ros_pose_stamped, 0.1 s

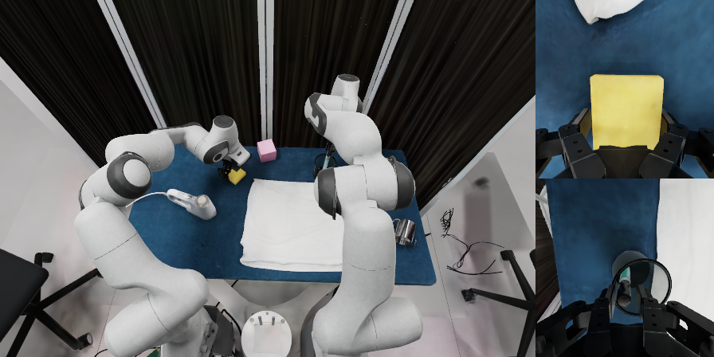R 672 -226 138, -17 4 -98, -98 -5 17, 25. L 618 178 17, 0 0 -100, -82 58 0, 72. Camera -94 -24 1147, 52 4 -85, 6 -100 -1
right_pose: {position: {x: 0.6722, y: -0.2260, z: 0.1375}, orientation: {x: 0.720, y: -0.688, z: -0.075, w: 0.046}}
right_gripper: {position: 0.0249}
left_pose: {position: {x: 0.6182, y: 0.1777, z: 0.0172}, orientation: {x: 0.459, y: -0.888, z: -0.001, w: 0.000}}
left_gripper: {position: 0.0720}

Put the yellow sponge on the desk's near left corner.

right_gripper: {position: 0.0550}
left_pose: {position: {x: 0.6163, y: 0.1777, z: 0.0181}, orientation: {x: 0.456, y: -0.890, z: -0.001, w: 0.001}}
left_gripper: {position: 0.0310}
